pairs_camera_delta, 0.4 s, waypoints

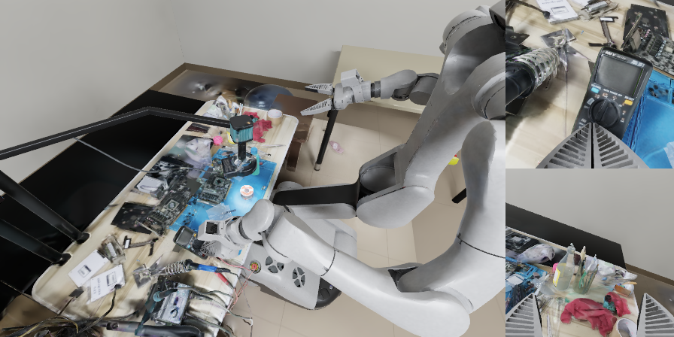R 219 -282 903, -87 0 49, 22 -90 39, 119. L -156 262 709, -59 46 66, -2 -83 56, 0. Camera 748, 0 -67 -74

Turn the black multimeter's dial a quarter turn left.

L: position x=+5 y=-1 z=+0 rotation rx=-0.2 ry=+0.5 rz=-0.2
